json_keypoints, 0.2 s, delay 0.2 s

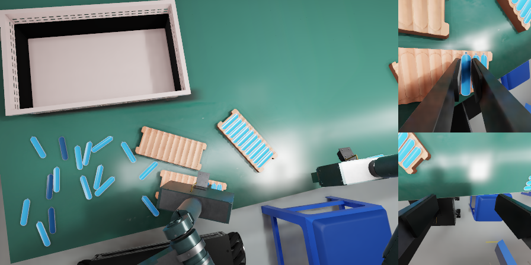R 421 -426 116, -2 -2 -100, -1 -100 2, 80. L 434 -123 41, 17 -34 -92, -34 -90 27, 13. Camera 444 3 797, 17 -17 -97, -15 -98 15
{"right": {"points": [423.5, -423.9, 236.2, 421.1, -376.3, 115.3, 420.4, -476.2, 117.3]}, "left": {"points": [413.1, -82.3, 151.6, 428.4, -137.9, 45.1, 439.5, -108.5, 36.4]}}

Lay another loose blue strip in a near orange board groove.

{"right": {"points": [423.5, -424.0, 236.2, 421.1, -376.4, 115.3, 420.4, -476.4, 117.3]}, "left": {"points": [410.3, -89.4, 146.2, 426.5, -142.4, 38.8, 436.3, -116.4, 31.3]}}
